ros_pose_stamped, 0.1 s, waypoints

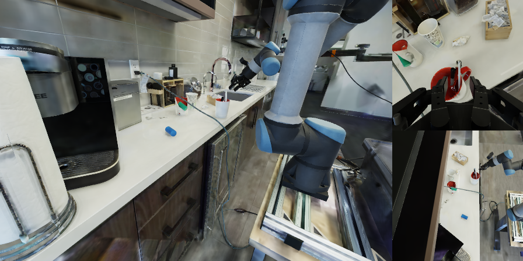R 442 -353 189, 64 -10 -76, -43 -87 -25, 39. Camera 108 650 334, 46 -79 -40, -85 -52 5
pose: {position: {x: 0.4418, y: -0.3534, z: 0.1888}, orientation: {x: -0.903, y: 0.253, z: -0.344, w: 0.041}}
gripper: {position: 0.0388}

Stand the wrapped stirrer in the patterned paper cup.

pose: {position: {x: 0.4583, y: -0.3616, z: 0.1890}, orientation: {x: -0.904, y: 0.250, z: -0.346, w: 0.040}}
gripper: {position: 0.0309}
